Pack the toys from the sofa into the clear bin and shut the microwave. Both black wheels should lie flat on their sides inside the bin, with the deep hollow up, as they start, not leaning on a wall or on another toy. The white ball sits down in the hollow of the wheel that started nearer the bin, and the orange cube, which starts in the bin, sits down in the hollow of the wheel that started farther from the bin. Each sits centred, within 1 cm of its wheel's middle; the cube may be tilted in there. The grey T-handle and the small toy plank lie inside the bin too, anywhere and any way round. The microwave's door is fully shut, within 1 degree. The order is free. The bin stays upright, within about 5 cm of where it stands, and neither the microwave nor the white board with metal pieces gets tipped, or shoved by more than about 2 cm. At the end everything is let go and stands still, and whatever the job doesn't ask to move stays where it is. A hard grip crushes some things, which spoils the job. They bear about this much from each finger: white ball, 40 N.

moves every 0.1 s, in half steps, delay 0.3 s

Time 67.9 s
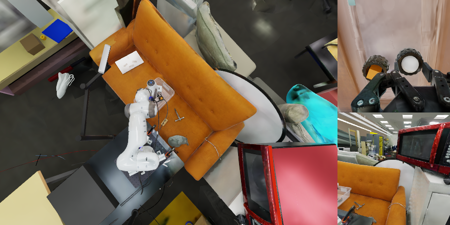C580 R461885367502600500433502574049e453732292

R498468501
R498436501
R504390492497486500500
R512370482496470501500
R537376459494458502494
R557390442495452503494
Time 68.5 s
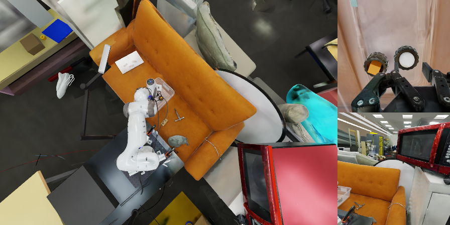C580 R461876368502600500431502572049e453724292

R582428422495454503494
R589450414497458502500
R595480410497460502500
R595492410498462501500
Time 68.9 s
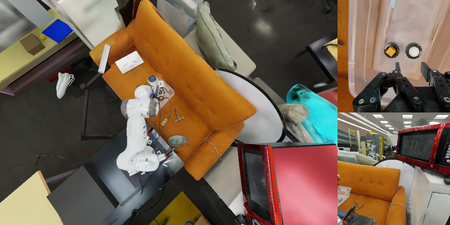C580 R470852359502600497412503547044e459700289

R598510410498462501500
R594522411498462501500
R590544416497462502500
R586558421497460502500
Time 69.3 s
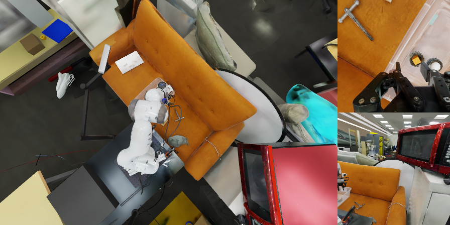C580 R491848340503600495402504519043e473690282

R581576427498462501500
R576584431498462501500
R566596441498464501500
R560602447498466501500
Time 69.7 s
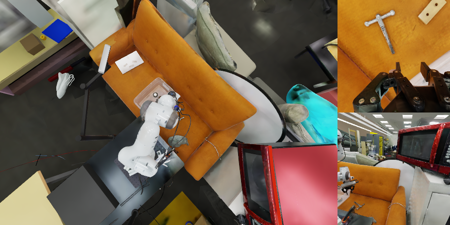C580 R510858322503600494401503490043e488695279

R548588461498472501500
R538570470498478501500
R520532490499488498500
R508508497
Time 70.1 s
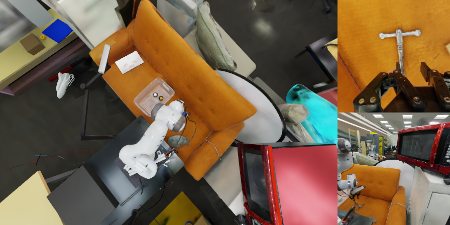C580 R523878308504600493407501464043e499710277

R500496503
R502496499
R504498495
R502498496
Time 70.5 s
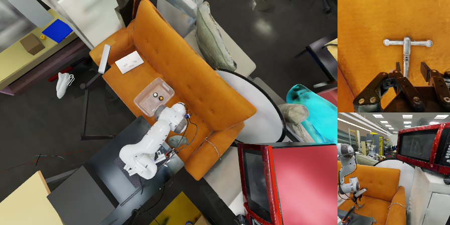C580 R527884306504600493410501457043e502718276

hold
hold
hold
hold
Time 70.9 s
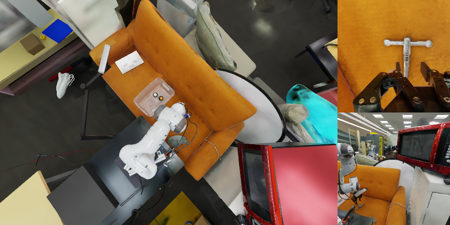C580 R527884306505600493410501457043e502719276

R502526496500504500500
R504550492500506500500
R505560494
R506550498
R506528501
R504522502
R503514500500500500460
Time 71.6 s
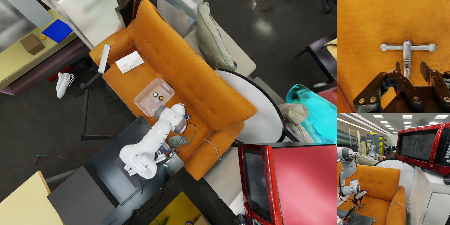C580 R527893304504600492408501460043e502726276

R503508500501500502460
R503502500501500502460
R500502500500500500470
R500502500500500500480
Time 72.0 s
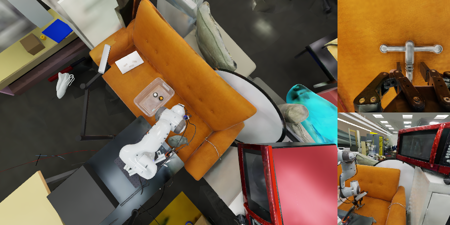C580 R527896304505600493408501460036e502730275

R498502501500500500484
R502502499500500500484
R502502499500500500484
hold
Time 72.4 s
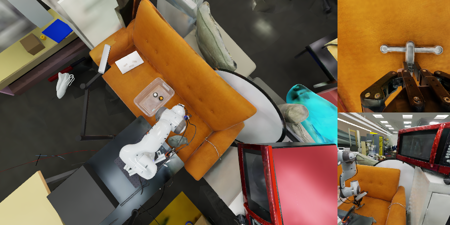C580 R527896304504600493408501460016e503729275

hold
R500472503
R499440506
R494390509
R489366508500498500490
R475362513498496501490
R464370518498496501490
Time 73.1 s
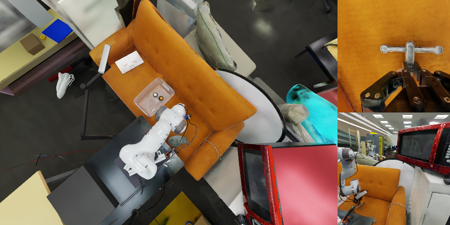C580 R528889305504600493408501460016e503722275

R442384532500496500490
R425396539500496500490
R400424549500496500490
R395444556500496500490
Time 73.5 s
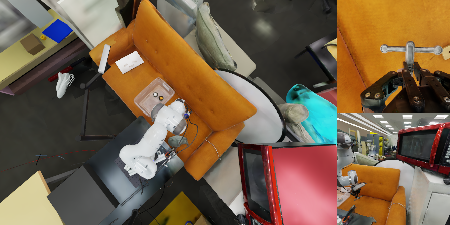C580 R523862310504600493410501457016e498698274

R387470559499496498490
R385484560
R385496563500498500490
R386500564
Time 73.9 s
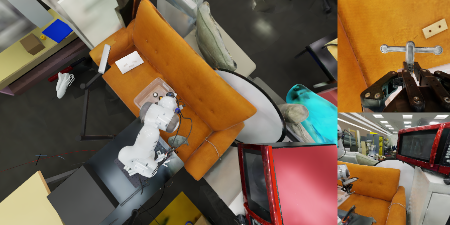C580 R503847321505600494411501454016e486685275

R388514560500498500490
R388520563499496498490
R402552553499496498490
R420578543500496500490
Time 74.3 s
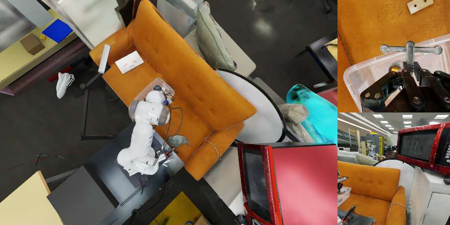C580 R479847335505600494412501452016e472686281

R467612519500496500490
R500622503
R515610497
R506594501
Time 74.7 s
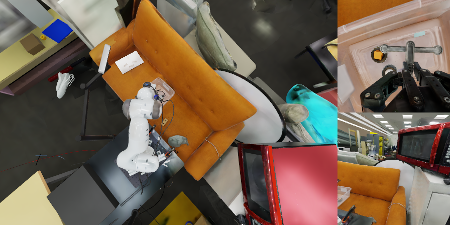C580 R459859344505600494414501449016e462699288

R501574502
R503568500
R503546500
R501526504
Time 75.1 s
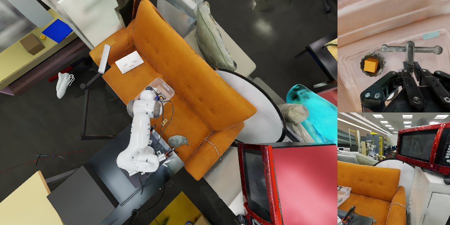C580 R461882343505600493414501449016e462719292

R498504504
R498500501
R497500500500498500515
R498500501500498500515
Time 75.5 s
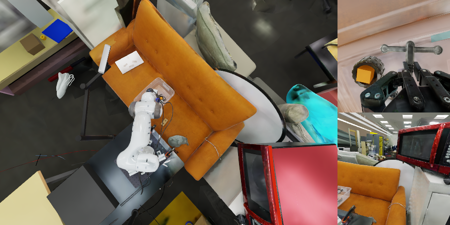C580 R461891343505600494414501449016e462728292

R500498503500498500515
R500498500500500500507
hold
hold
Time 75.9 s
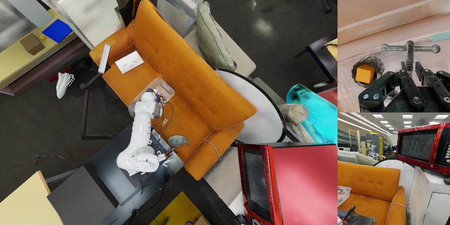C580 R461891343505600494415501448027e461729292

R497466502
R496434505
R498388501497514500500
R500368493493528500500
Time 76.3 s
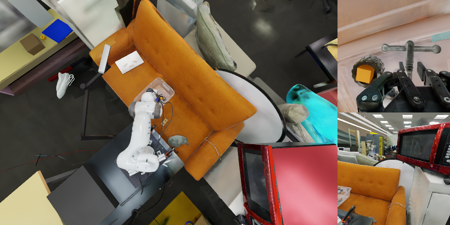C580 R461891343505600494415501448030e461726292

R515366472490538503533
R530374456488544504533
R558406426488546504531
R571430410488546501521
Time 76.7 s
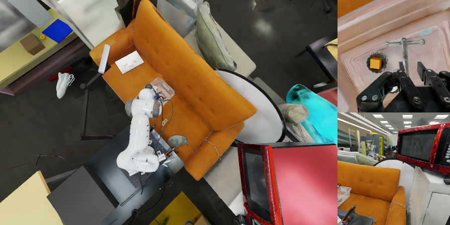C580 R461868343505599491408501461032e462708290

R579466397491542501512
R583484396491536501500
R579510394491538501500
R578524395491540501500
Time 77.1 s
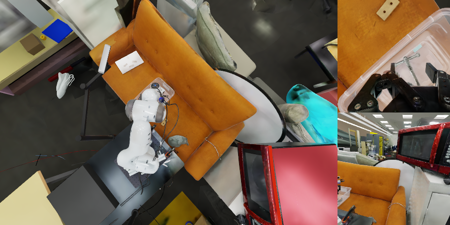C580 R472851331499598482400498491061e468689283

R555558404491542501500
R539586410491546501500
R509614434490544500500
R493624453490542500500
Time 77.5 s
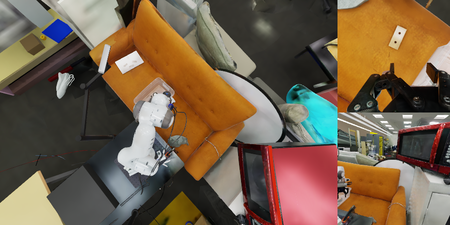C580 R490852306491596475403498525064e481687278

R480604480493530500500
R479584491498522501500
R490536500500512500500
R497508502
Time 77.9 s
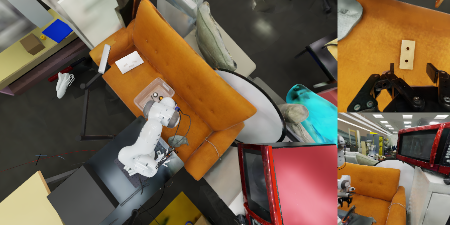C580 R491875292483594472416501554064e489703281

R501494504
hold
hold
hold
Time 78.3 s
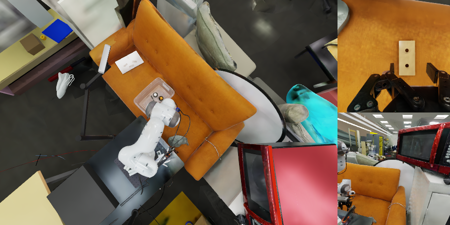C580 R490882291481594473420501560064e491712282

hold
R495526493
R491550487
R491558487
R493546493
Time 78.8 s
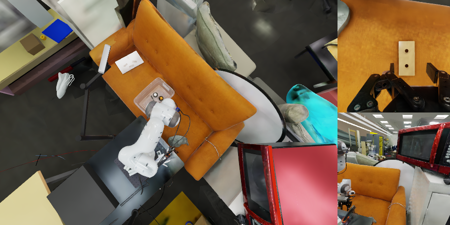C580 R489882291481594472420501560064e490713283

R496522498
R496518498
R498512497500500500460
R498506501500500500460
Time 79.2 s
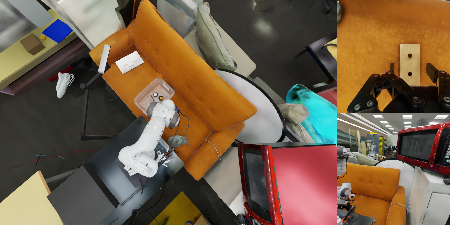C580 R487892288481594472420501560064e491721283

R500500503500500500460
R500498503500500500460
R500498500500502500460
R500500500500502500461
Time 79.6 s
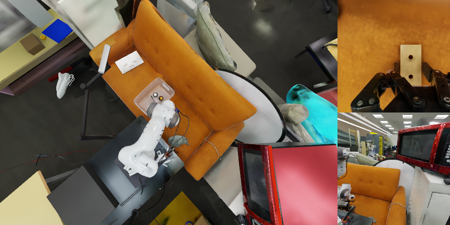C580 R487894288481594472420501560046e491723283

R500500500500500500461
R506470508501500502461
R512442516
R519400526
